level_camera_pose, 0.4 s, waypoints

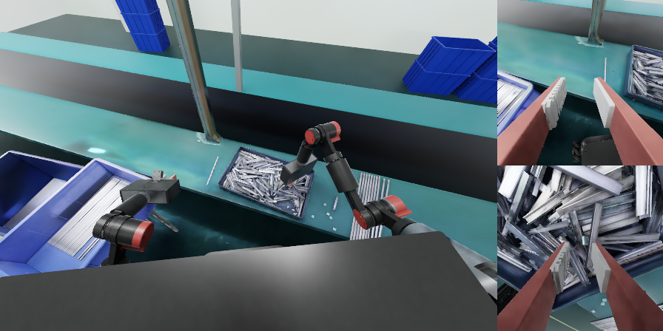R 198 675 383, -1 100 -1, 85 1 52, 24. L -303 552 335, 1 61 79, 100 -1 -1, 30. Base. Head -6 54. Camera 743, 0 81 58, 100 0 0
R549669346499600499585501552024 L424638334501561579600499499030 B500500500 E500500

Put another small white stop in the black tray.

R559661341500600500582500557024
